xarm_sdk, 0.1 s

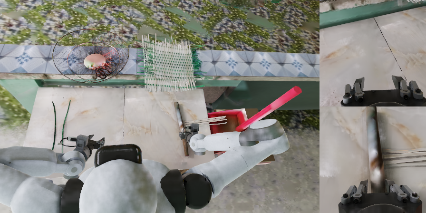R 370 -353 24, 50 1 -86, 1 -100 -1, 38. L 330 162 170, 61 -20 -77, -30 -95 0, 60. Camera -27 -30 1217, 44 -14 -89, -10 -99 10
right.set_servo_cartesian([369.9, -353.1, 24.0, -179.4, -30.1, 0.3])
right.set_gripper_position(357)
left.set_servo_cartesian([329.6, 162.3, 169.5, 179.8, -40.0, -17.5])
left.set_gripper_position(570)

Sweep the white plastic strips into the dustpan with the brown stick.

right.set_servo_cartesian([370.3, -391.2, 22.2, -180.0, -29.9, 0.0])
right.set_gripper_position(328)
left.set_servo_cartesian([329.6, 162.2, 169.5, 179.8, -40.1, -17.5])
left.set_gripper_position(571)
